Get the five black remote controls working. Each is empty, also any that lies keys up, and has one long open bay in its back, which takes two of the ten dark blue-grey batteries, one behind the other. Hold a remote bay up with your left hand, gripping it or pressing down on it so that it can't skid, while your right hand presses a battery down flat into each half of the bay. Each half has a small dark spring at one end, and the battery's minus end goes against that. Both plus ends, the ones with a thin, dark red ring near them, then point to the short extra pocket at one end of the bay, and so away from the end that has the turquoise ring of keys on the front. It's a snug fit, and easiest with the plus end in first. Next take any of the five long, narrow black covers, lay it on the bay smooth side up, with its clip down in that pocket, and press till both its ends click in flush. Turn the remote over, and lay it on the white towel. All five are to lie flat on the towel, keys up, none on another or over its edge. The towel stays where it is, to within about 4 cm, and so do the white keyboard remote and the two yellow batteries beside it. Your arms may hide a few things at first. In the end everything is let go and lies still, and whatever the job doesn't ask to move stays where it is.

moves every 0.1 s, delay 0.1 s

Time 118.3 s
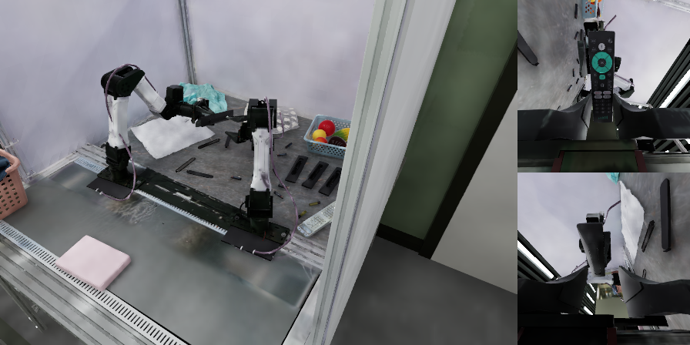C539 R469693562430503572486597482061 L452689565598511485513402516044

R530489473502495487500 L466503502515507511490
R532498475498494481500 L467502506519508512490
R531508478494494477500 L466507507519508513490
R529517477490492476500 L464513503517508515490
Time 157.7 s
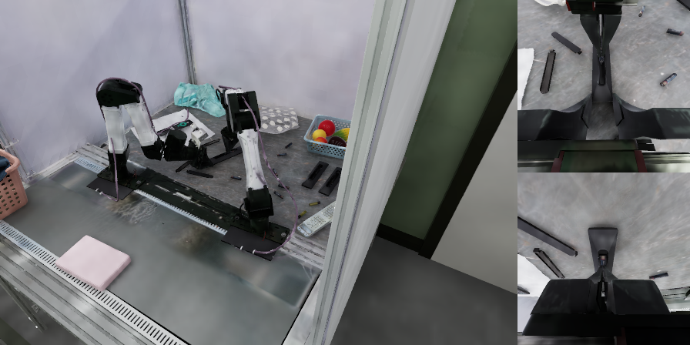C539 R469719551504600507560503420000 L448722539577536553557499418044

R502521496495500499500
R501521496495500499500
R501521495495500499500
R501521495494500499500
R501521494494500499500
R501520494495500499500
R501515496496500499500
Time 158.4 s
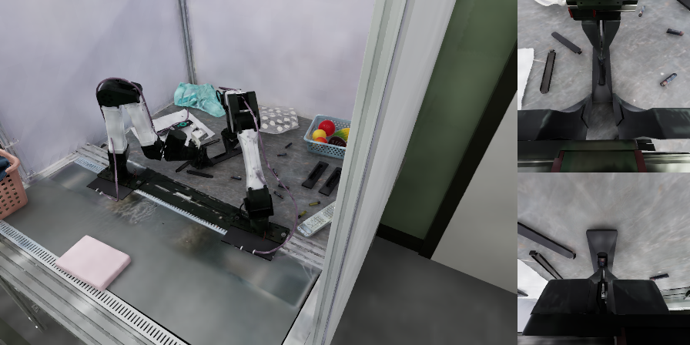C539 R469720550504600506560502420000 L448722539577536553557499418044

R502515496496500499500
R502514495496500498500
R501514495496500498500
R501514496496500499500
R502515496496500499500
R502515497496500499500
R501515496496500499500
R501514496496500499500
R501514496496500499500
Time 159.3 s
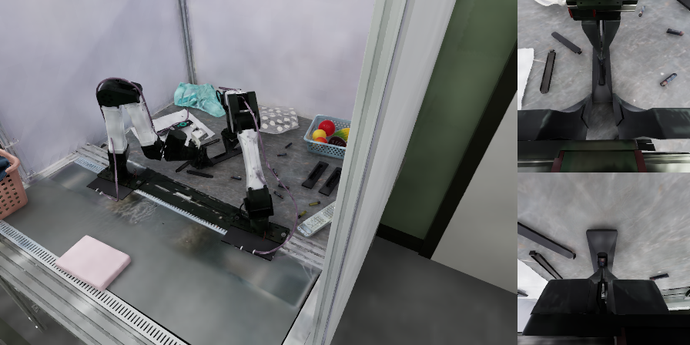C539 R469720550504600505560502420000 L448722539577536553557499418044

R502515496496500499500
R501498500501500500500
R500481503505500501500
R509472494506505499500
R519464484507511498500
R529461475507516496500
R536459470506519494500
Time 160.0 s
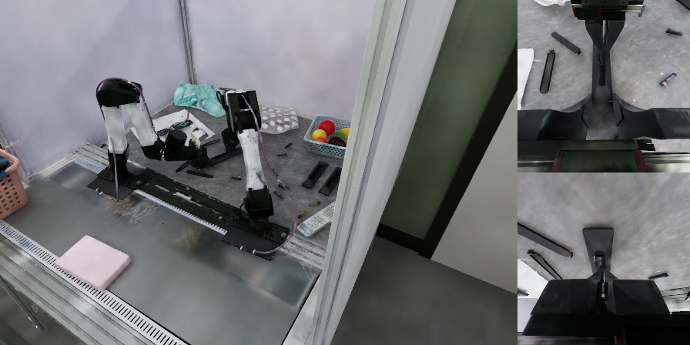C539 R470719547505600507558503418000 L448722539577536553557499418044

R536462475506520494500
R535466478507521494500
R534470476506521494500
R532473476506520494500
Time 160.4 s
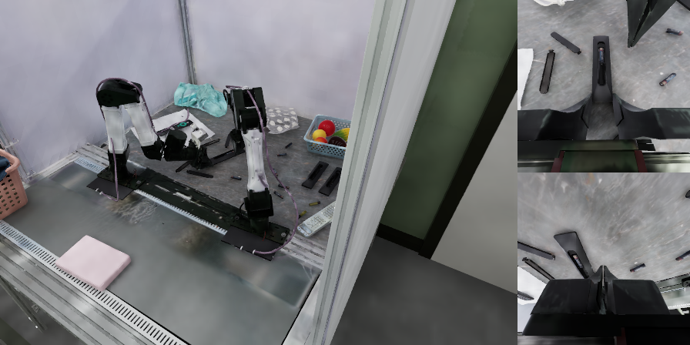C539 R480713537512599505544499410000 L448722539577536553557499418044

R534473476506521494500
R535475475506521494500
R533478475506520494500
R535481473505521494531
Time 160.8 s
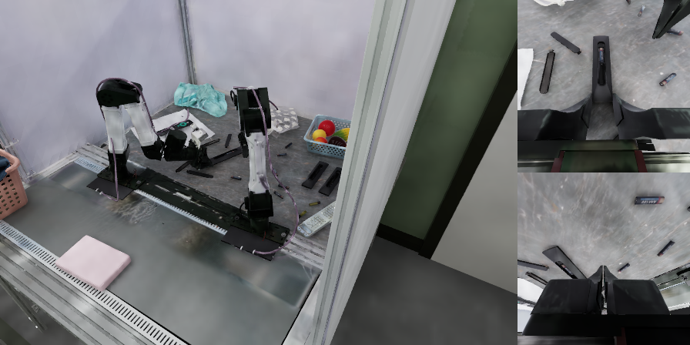C539 R490711529519598503528497404000 L448722539577536553557499418044

R535484472505521493531
R533486473505520493526
R534489473505520493500
R534492473505520493500
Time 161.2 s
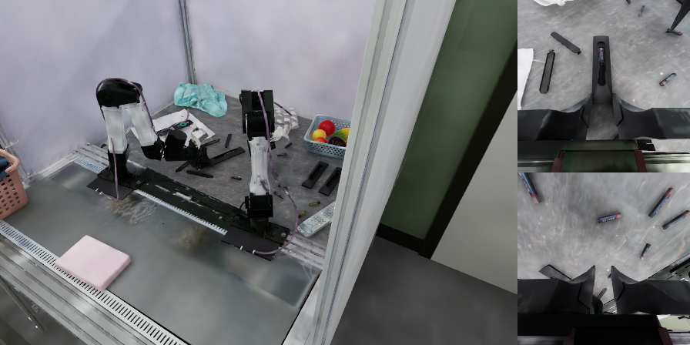C539 R499710519524597498510495401030 L448722539577536553557499418044

R533494475505520493500
R534496476506520492500
R533497478507519492500
R532498480507518492500
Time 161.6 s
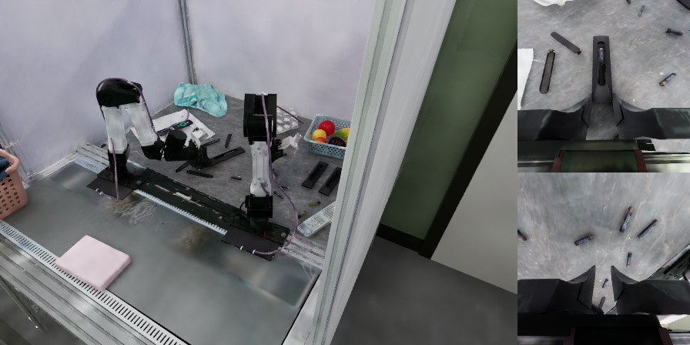C539 R508712509528596491493493401030 L448722539577536553557499418044

R525495488507514493500
R522494492507512493500
R519494494507510494500
R519495492506510494500
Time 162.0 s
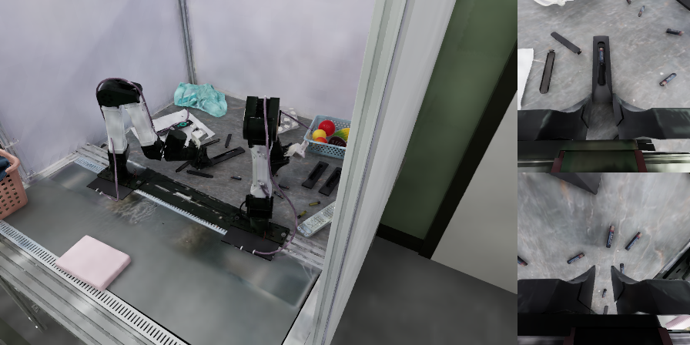C539 R514714503531594488480494402030 L448722539577536553557499418044

R518493493506510494500
R515493496506508494500
R513493497506507495500
R513493497506507495500
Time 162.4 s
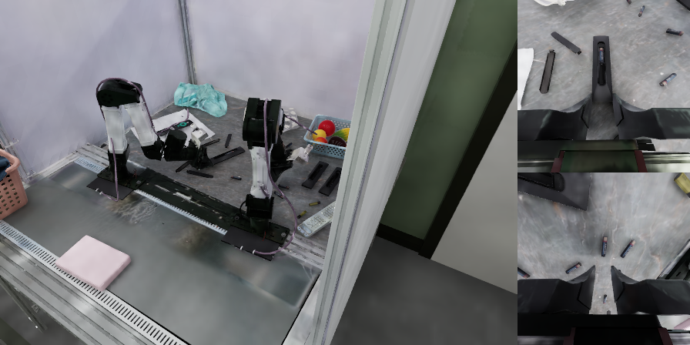C539 R518716500533593486473495404030 L448722539577536553557499418044

R513492497506507495500
R512492497505507495500
R511492499505506495500
R509491500505505496500
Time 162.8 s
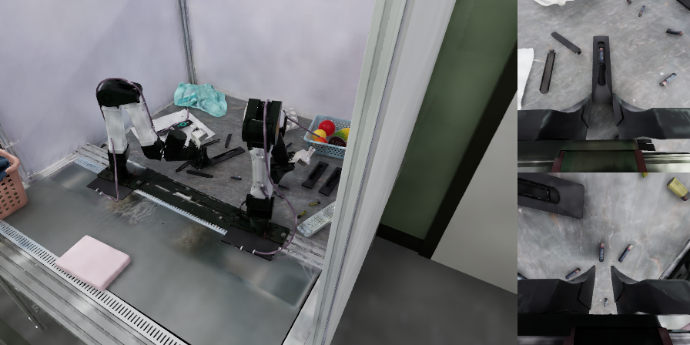C539 R520716498534593485469496405030 L448722539577536553557499418044

R507491501505504496500
R506491502505503497500
R506491503505503497500
R506491503505503497500
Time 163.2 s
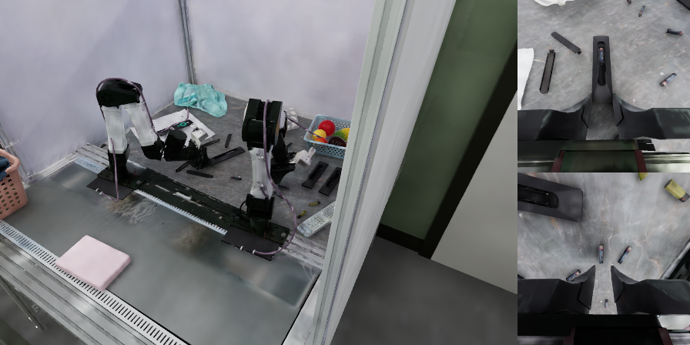C539 R521716498534593484468496405030 L448722539577536553557499418044

R505491502505502497500
R503494501503501498500
R502498500
hold
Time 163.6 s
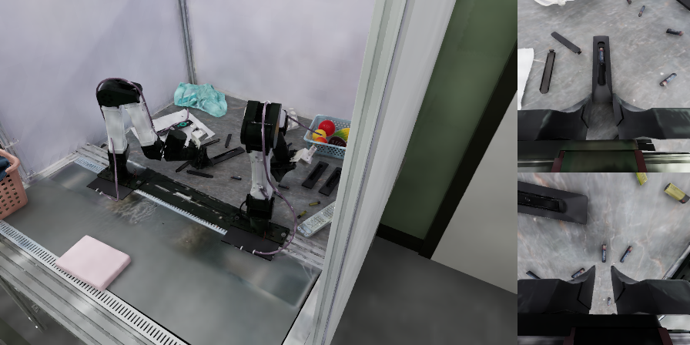C539 R522714498536593489466502406030 L448722539577536553557499418044

R500502499
R499502500
R499502500
R499502500
R499502500
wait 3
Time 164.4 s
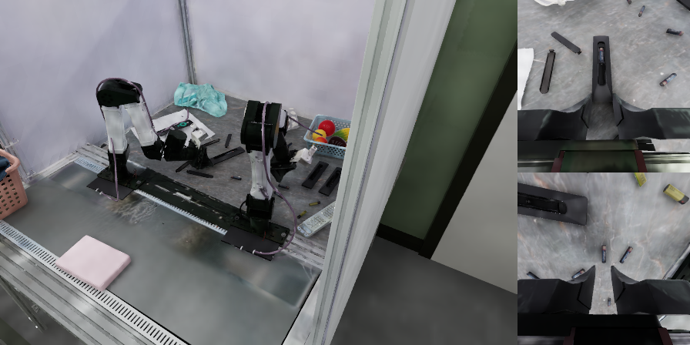C539 R522714498536592488466501406030 L448722539577536553557499418044

hold
hold
R500508499
R501514498
R501518498
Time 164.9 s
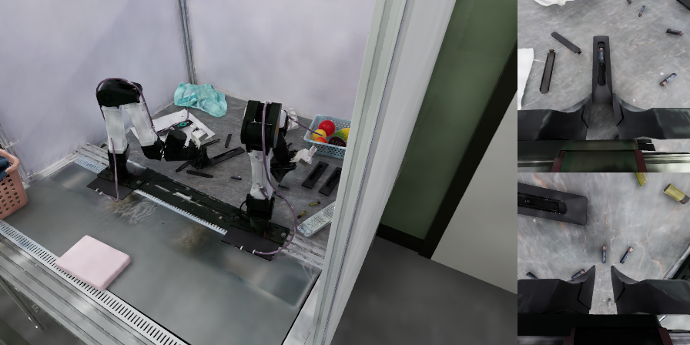C539 R522715498536592488466501406030 L448722539577536553557499418044

R501515499500501500500
R502512502
R502510503
R502509502
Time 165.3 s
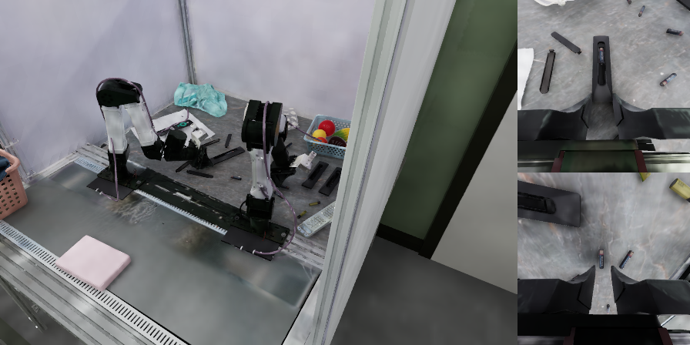C539 R522720497536592487466500406030 L448722539577536553557499418044

R502508501
R502508501
R502508501
R502507500
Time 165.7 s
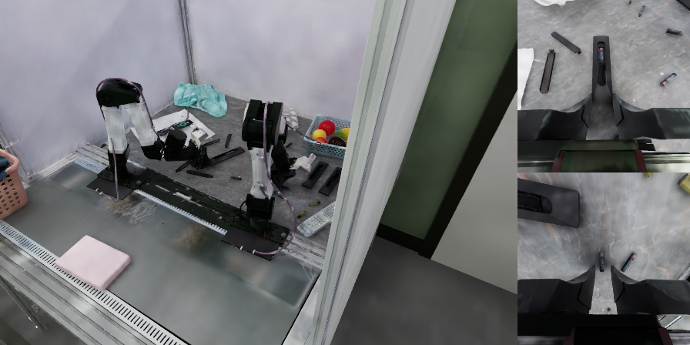C539 R522722497536592487466500406030 L448722539577536553557499418044

R502504500
R501503500
R501503499
R501503498
R501503498
R501503498
R501503498
R501503498
R501503498
R501503498
R501503498
R501503498
R501503498
R501503498500501500469
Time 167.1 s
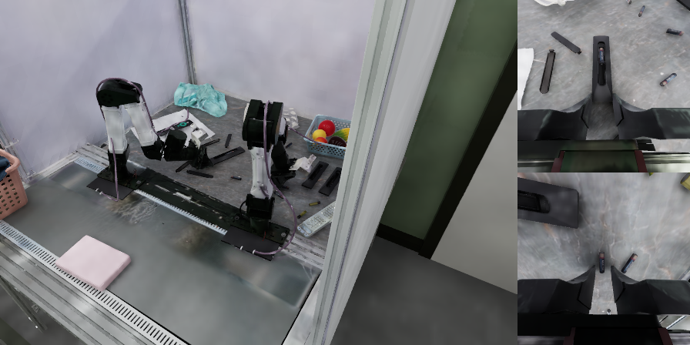C539 R522723497536592487466500406030 L448722539577536553557499418044

R501503498500501500469
R501503498500500500480
R500500499500501500491
R500500499500500500491
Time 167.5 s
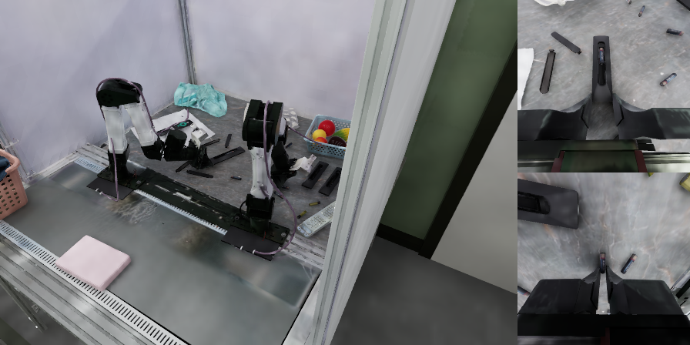C539 R522723497536592487465500406009 L448722539577536553557499418044

R500500499500500500491
R501486507508500498491
R502471513516500496491
R492464522516495497491
R482461530514490500491
R478471527508489501491
R470476529504486504491
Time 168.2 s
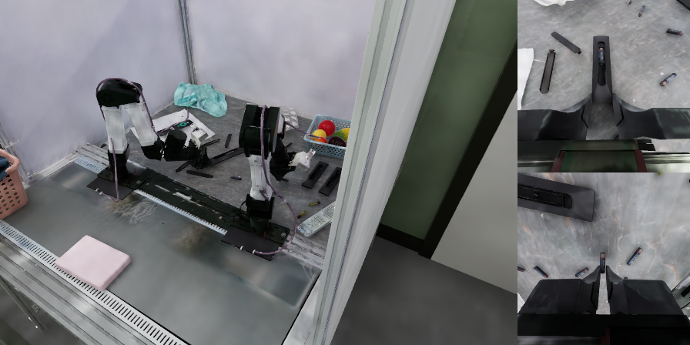C539 R521716502539592501469514406009 L448722539577536553557499418044

R465479528502484506491
R461480528500483507491
R458480530500481507491
R457480529499480507491
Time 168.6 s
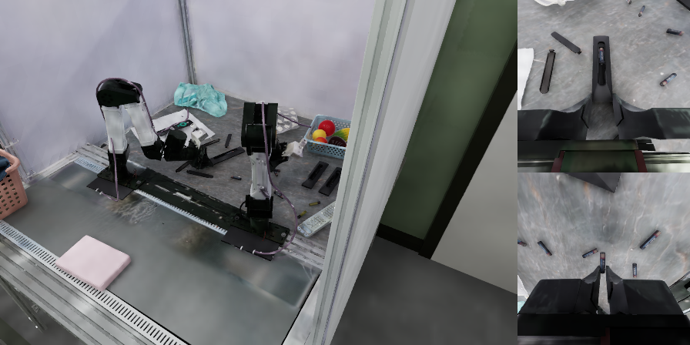C539 R513712510536593508482515403009 L448722539577536553557499418044

R458480527499481507491
R457481527499480508491
R456482526499479508491
R457483525499480508491
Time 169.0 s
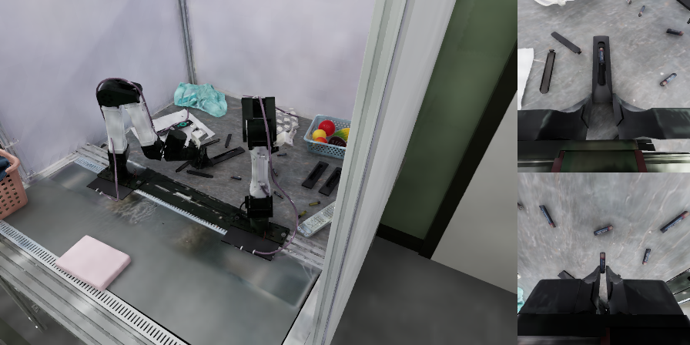C539 R503709518531594512496514401009 L448722539577536553557499418044

R455485526499479508491
R454486526499479508491
R455487525499479508491
R454489526499478508491
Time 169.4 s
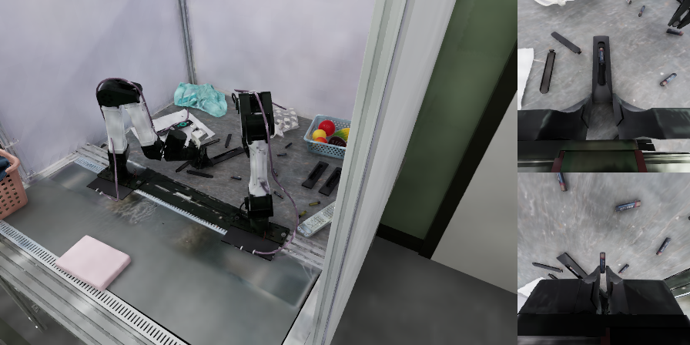C539 R493707526524596516512513402009 L448722539577536553557499418044

R453490526499478508491
R455490525499478507491
R453491525499478508491
R453491525499478508491
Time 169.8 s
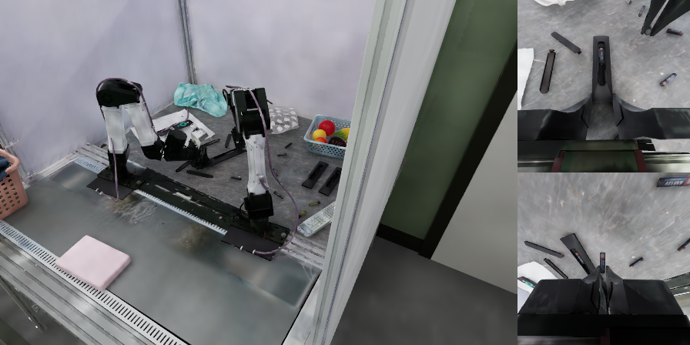C539 R480707535516597518531512406009 L448722539577536553557499418044

R454491524500478508491
R452494521499477508491
R453496516498478508491
R458495513498480507491
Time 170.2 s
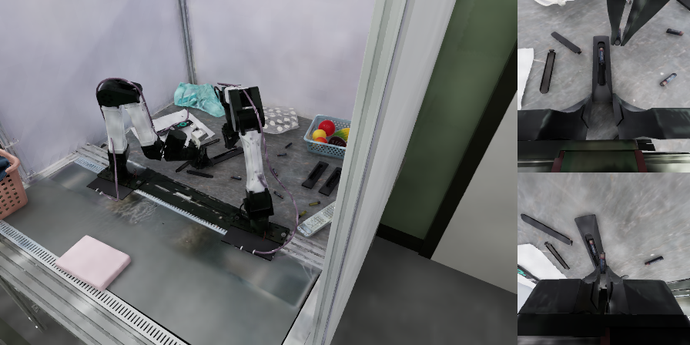C539 R469708543508598518546513412009 L448722539577536553557499418044

R465499503496484505491
R472500495495487503491
R477500491495490502491
R481496492497492503491
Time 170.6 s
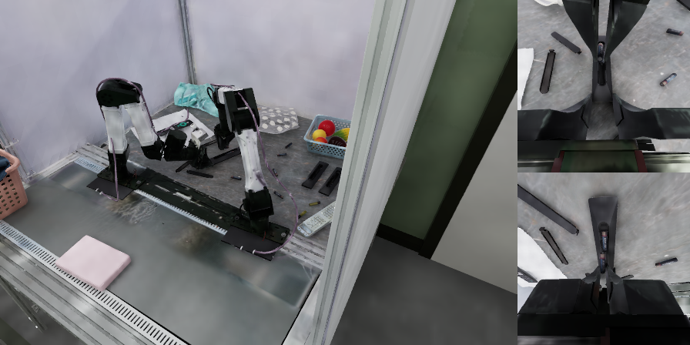C539 R462712545504599515556510418009 L448722539577536553557499418044

R483495494498494503491
R484494495498494503491
R484495495498494503491
R483497494498494503491
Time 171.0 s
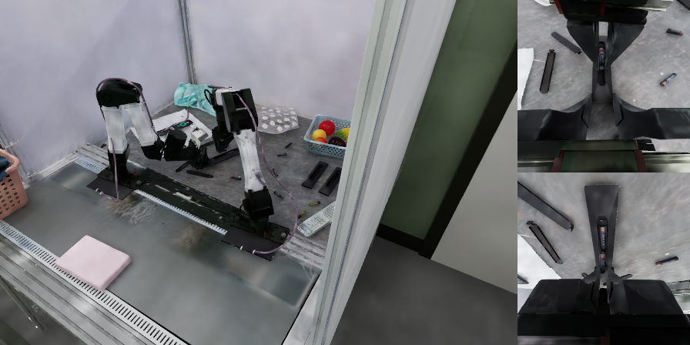C539 R460714544505599512558507419009 L448722539577536553557499418044

R483497494498494503491
R483496494498494503491
R485496495498495503491
R487494496498495503491
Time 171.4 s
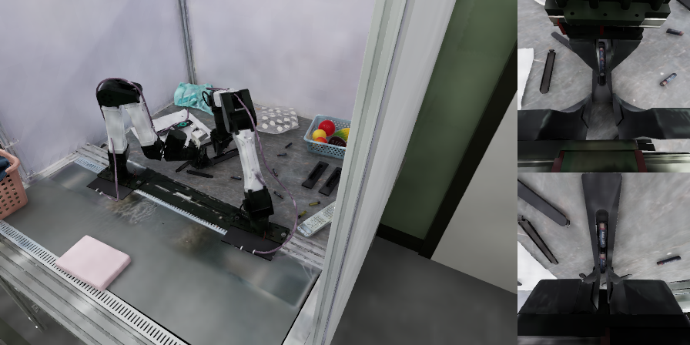C539 R458716542505599510560505420009 L448722539577536553557499418044

R488492497499496503491
R488490498500496503491
R488489500501496504491
R488489500501496504491
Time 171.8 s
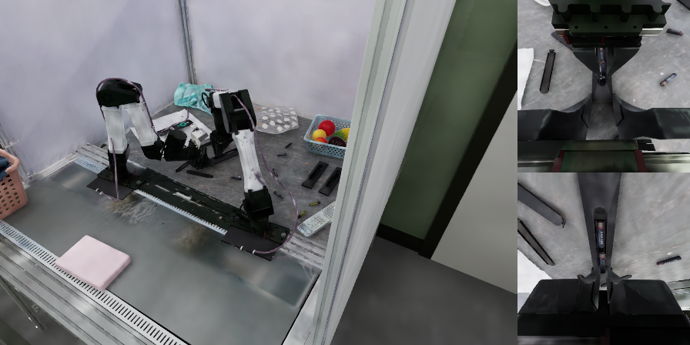C539 R458717541506600508560503420009 L448722539577536553557499418044

R489489500501496503491
R492492500500498502491
R496495499
R500498499
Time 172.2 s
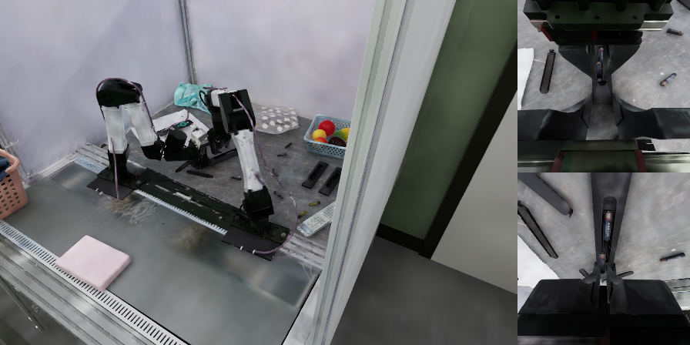C539 R455714542503600509563505422009 L448722539577536553557499418044

R502501499
R502501500
hold
hold
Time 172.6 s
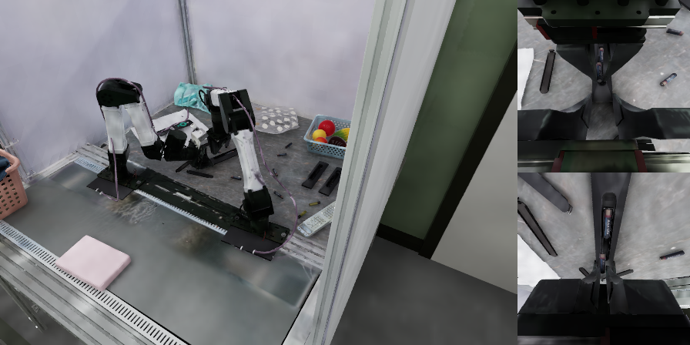C539 R455714541502600508563505422009 L448722539577536553557499418044

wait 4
R501503499
R501505498
R501505498
R502505497
R502504497
R502504497
R501504497
R501504497
R501502498
hold
R500498501
